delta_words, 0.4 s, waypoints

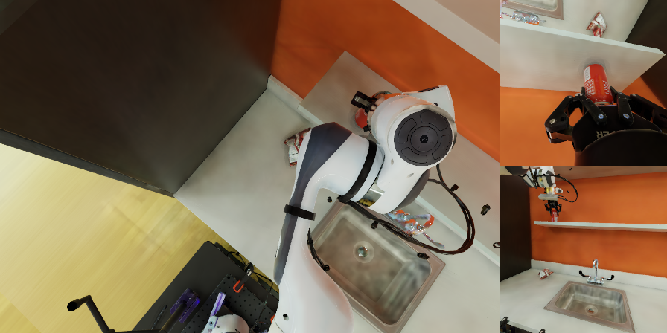R 294 658 254, 23 87 45, -88 -1 48, 58. Camera 1233, 1 98 18, 100 -1 0

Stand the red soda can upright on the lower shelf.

R down 5 near 1 tipaway 0 open 30
